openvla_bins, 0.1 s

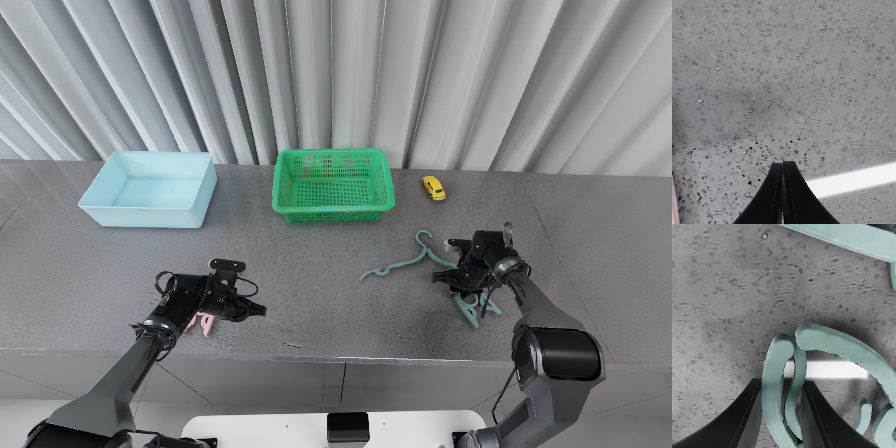R 313 178 849, -2 62 79, 100 6 -3, 22. L -223 200 763, 12 40 91, 98 8 -17, 0. Camera 788, 2 -63 -78

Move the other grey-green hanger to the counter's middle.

128 128 128 128 128 128 0 128 128 128 128 128 128 0
